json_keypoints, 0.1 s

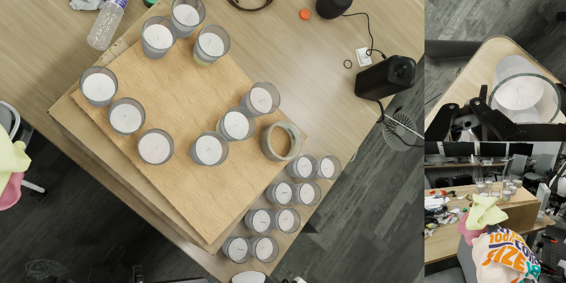R 189 -358 120, 5 -4 -100, 0 100 -4, 69. Camera 447 12 1114, 12 -25 -96, -1 -97 26
{"arm": {"points": [183.5, -353.8, 240.2, 188.7, -402.8, 122.2, 189.2, -314.0, 118.8]}}

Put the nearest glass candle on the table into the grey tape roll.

{"arm": {"points": [198.5, -337.2, 330.0, 210.3, -361.9, 210.7, 211.6, -313.6, 210.5]}}
